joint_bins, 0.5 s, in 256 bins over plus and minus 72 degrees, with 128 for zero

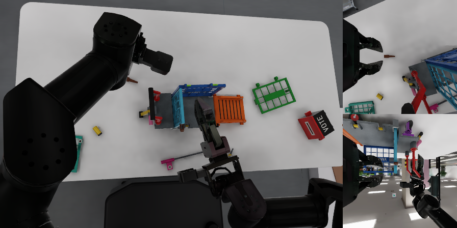R joints -33 -31 96 -114 33 72 -34, 446 -15 160, 96 29 0, 0 0 100, 23. L joints -88 25 -118 -60 18 15 -59, 558 203 54, -1 0 -100, -95 30 1, 35. Camera 300 194 843, 15 -18 -97, -3 -98 18

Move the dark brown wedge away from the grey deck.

128 128 128 128 128 128 128 61 132 125 128 135 128 125 130 92
